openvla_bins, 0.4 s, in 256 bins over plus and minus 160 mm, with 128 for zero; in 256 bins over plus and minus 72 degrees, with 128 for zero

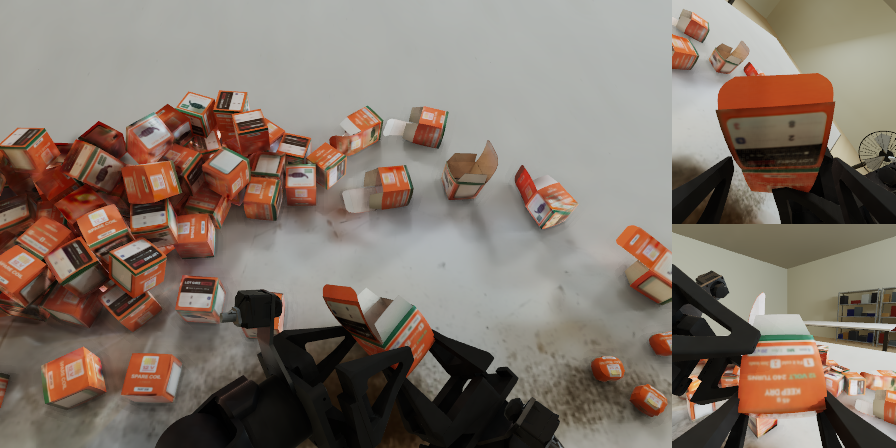R 67 121 406, -70 -70 11, 68 -61 41, 47. L 34 114 388, 79 -38 48, 54 4 -84, 76. Camera 579, 4 -53 -84

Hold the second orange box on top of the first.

128 128 128 128 128 128 104 128 128 128 128 128 128 197
